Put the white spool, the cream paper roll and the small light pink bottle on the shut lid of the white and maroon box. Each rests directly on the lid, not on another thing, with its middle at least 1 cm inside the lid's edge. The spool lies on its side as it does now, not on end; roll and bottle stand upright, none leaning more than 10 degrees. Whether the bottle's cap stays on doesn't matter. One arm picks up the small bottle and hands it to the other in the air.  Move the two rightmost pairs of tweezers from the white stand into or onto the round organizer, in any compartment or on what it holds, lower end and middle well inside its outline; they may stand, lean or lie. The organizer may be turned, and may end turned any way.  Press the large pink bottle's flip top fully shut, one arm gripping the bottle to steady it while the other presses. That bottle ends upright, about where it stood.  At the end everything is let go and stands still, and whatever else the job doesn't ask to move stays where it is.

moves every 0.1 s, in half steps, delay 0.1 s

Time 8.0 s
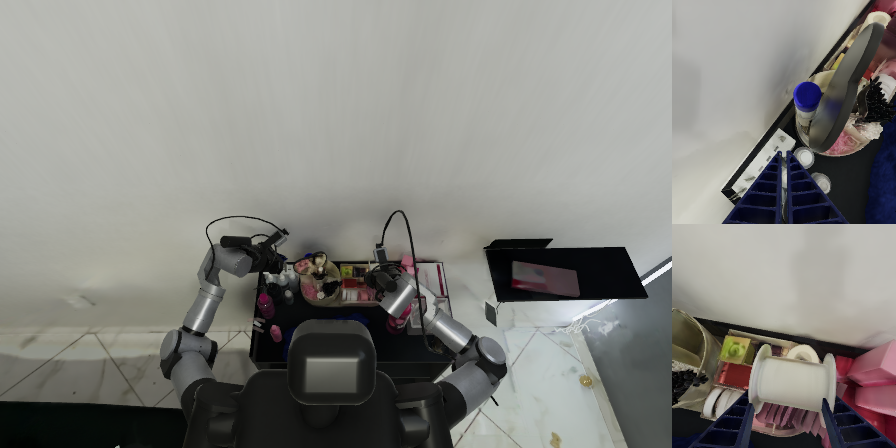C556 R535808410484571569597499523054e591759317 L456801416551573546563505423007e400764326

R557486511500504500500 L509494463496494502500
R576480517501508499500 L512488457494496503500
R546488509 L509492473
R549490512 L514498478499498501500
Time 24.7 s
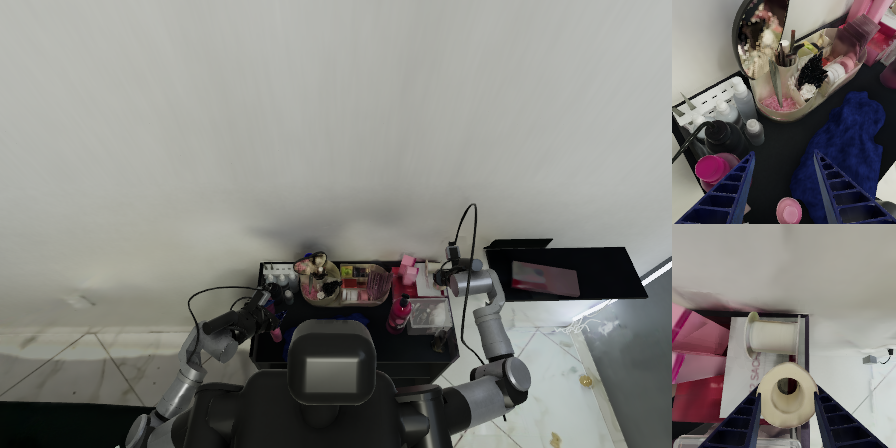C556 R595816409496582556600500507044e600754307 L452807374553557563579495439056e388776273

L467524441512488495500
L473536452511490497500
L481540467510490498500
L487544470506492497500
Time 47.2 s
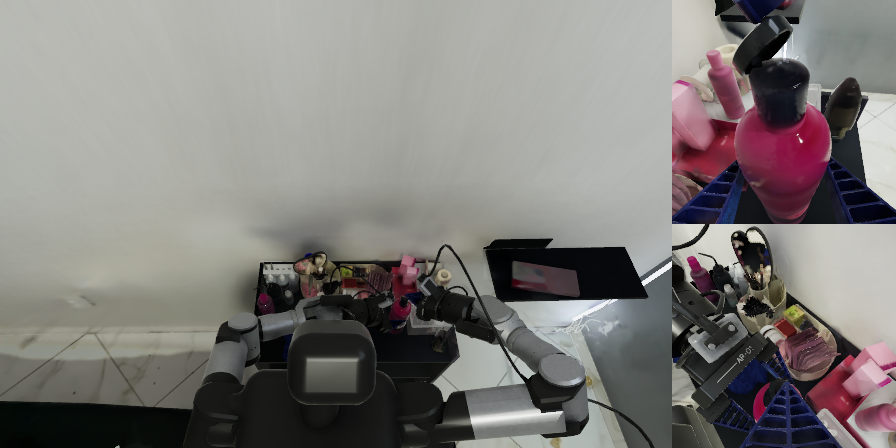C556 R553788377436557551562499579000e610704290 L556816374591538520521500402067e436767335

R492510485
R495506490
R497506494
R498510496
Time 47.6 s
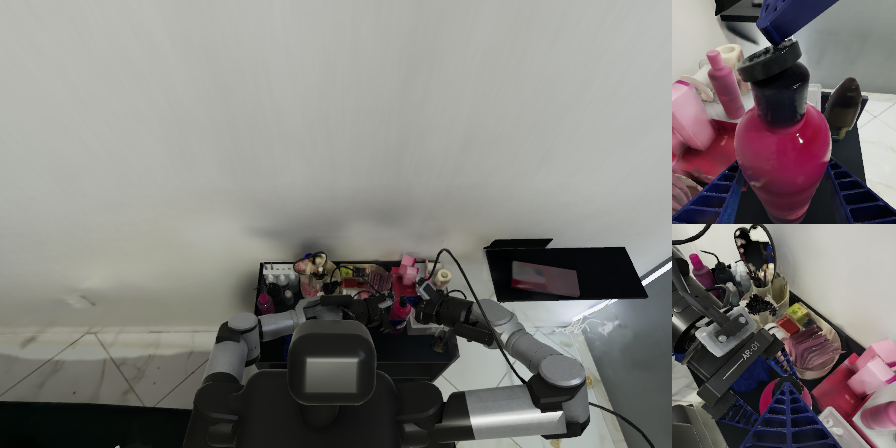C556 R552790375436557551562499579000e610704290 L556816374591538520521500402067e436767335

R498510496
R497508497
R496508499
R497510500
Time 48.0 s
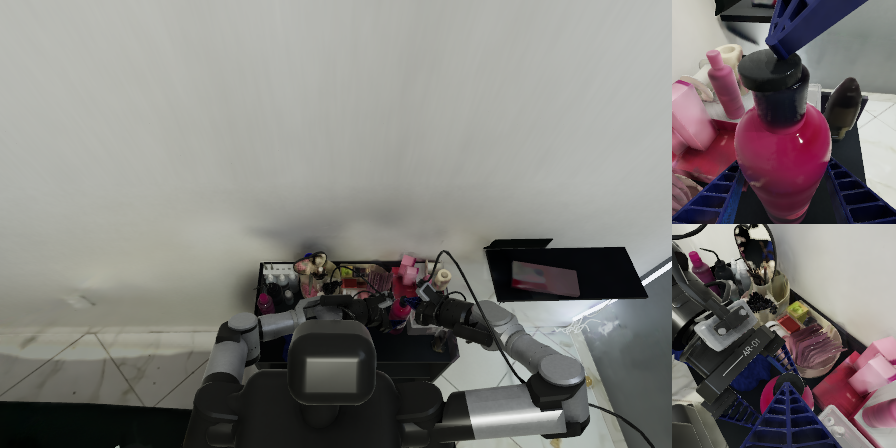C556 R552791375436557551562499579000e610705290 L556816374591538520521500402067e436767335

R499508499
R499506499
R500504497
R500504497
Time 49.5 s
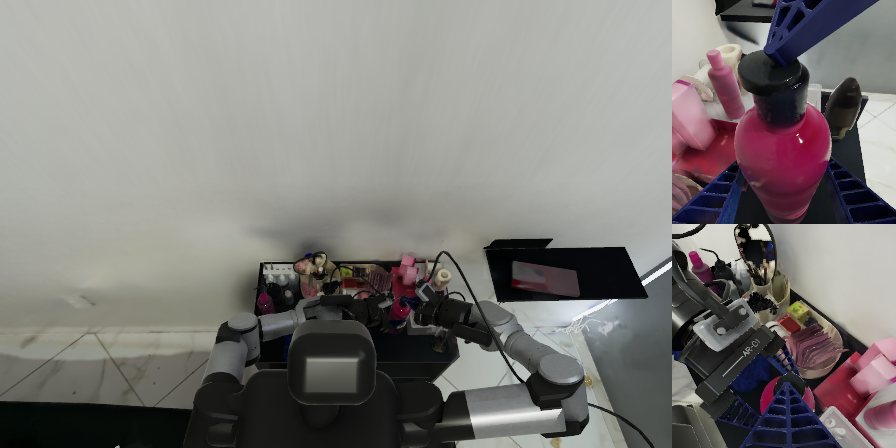C556 R552792375436557551562499579000e610705290 L556816374591538520521500402071e436767335

R499476499 L499500501500500500517
R496464502 L497500500
R500458500501498501514 L476490497
R507462495501498501513 L454482491
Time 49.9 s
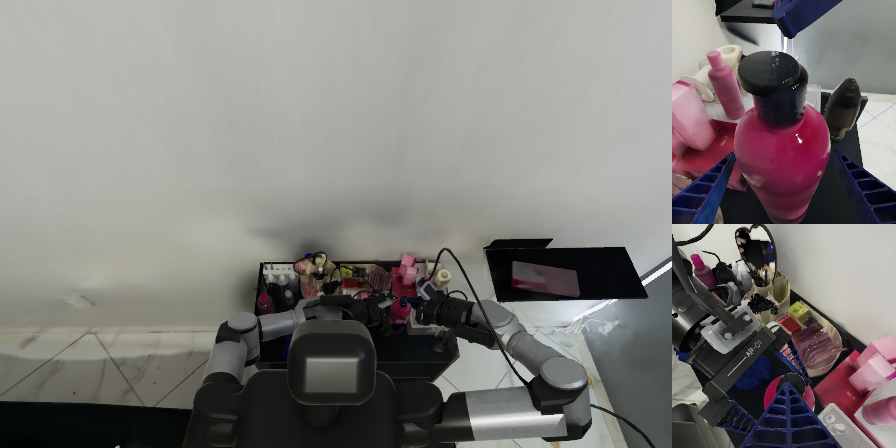C556 R553788374436558550562501578002e610703288 L556816374591538520521500402092e434767335

R515454492503498500533 L441470487
R516446488503498500525 L438462482
R518444489503498500536 L443444486501502499508
R516444488503498500525 L448432486501502499508
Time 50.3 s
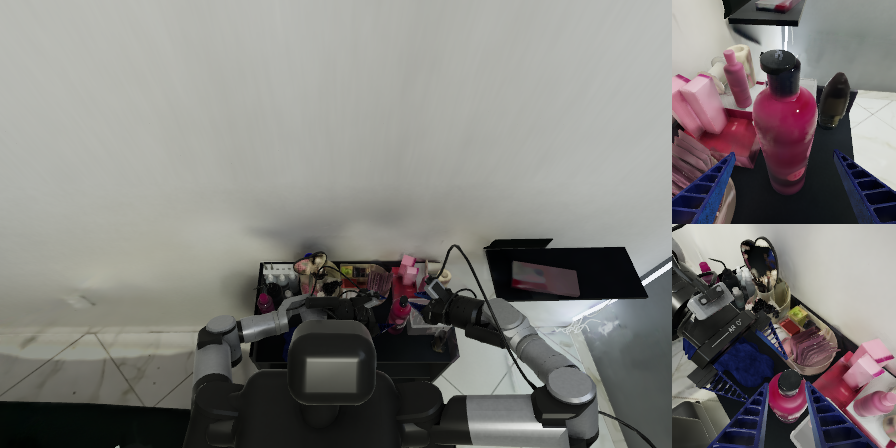C556 R556780371435558550561501579040e608698282 L543810372590538520521500402094e421767333

R510464495503500500513 L473454491501500499505
R501484501 L494486495
R496494502
R497494503
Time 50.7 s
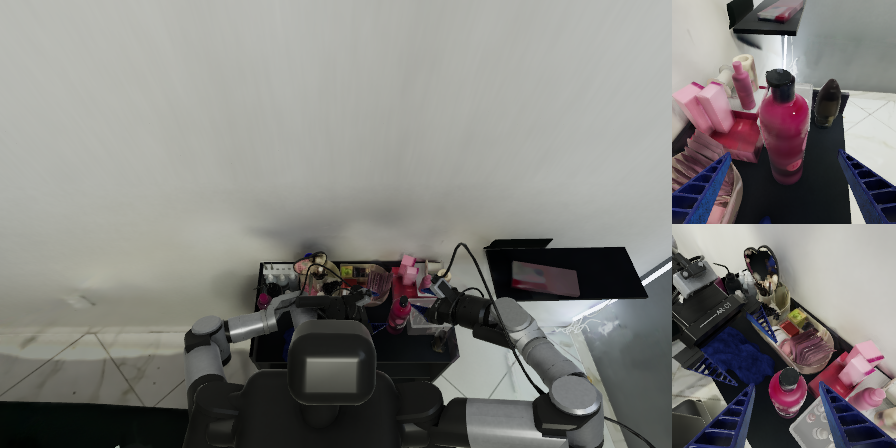C556 R558775370435558550561500579058e607695278 L538803371591538520521500402101e414766332

R497494503
R497494503
R499494501
hold
hold
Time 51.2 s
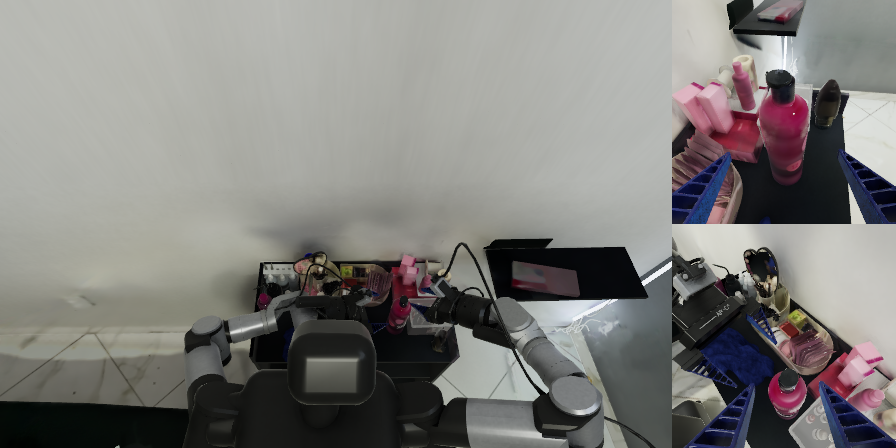C556 R558774370435557551562500579058e607695278 L538803371591537520521500402101e414766332

hold
hold
hold
hold
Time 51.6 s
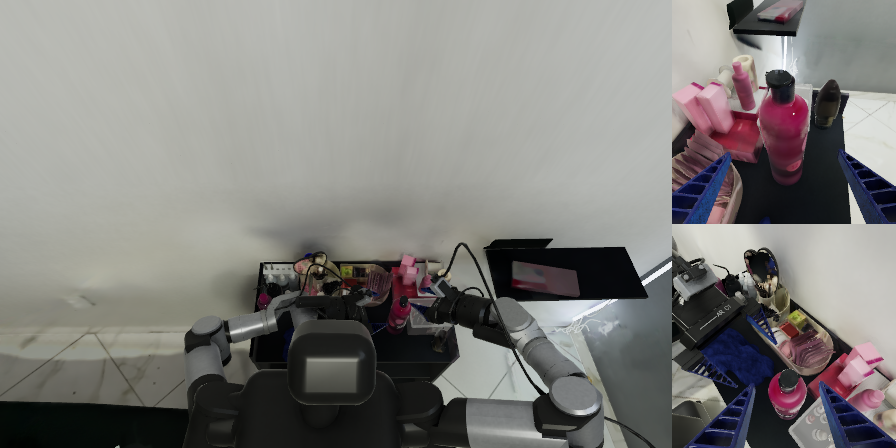C556 R558774370435557550561500579058e607695278 L538803371591537520521500402101e414766332

hold
hold
hold
hold
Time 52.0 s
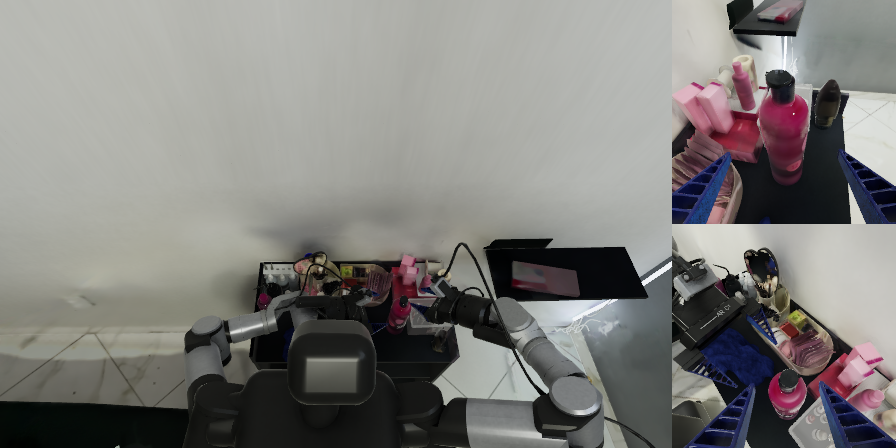C556 R558774370435557550561500579058e607695278 L538803371591537520521500402101e414766332

hold
hold
hold
hold
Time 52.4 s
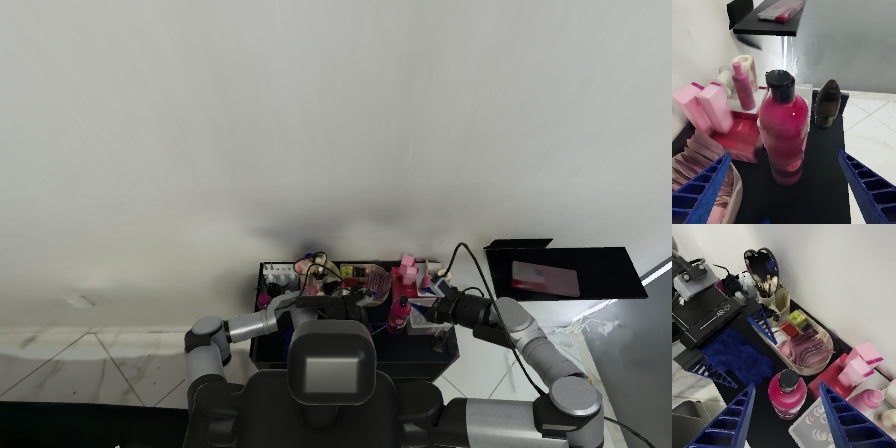C556 R558774370435557550561500579058e607695278 L538803371591537520521500402101e414766332

done
